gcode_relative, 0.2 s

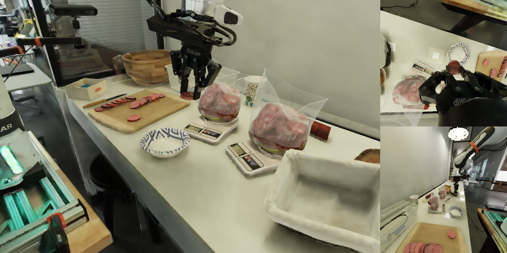R 397 -231 202, -8 15 -99, -13 98 16, 40. Camera 1 -667 416, 59 66 -47, 73 -68 -3

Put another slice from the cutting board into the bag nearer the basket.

G91 G1 X30.1 Y-46.4 Z17.4 A2.5 B-1.2 C-0.8 S0.5
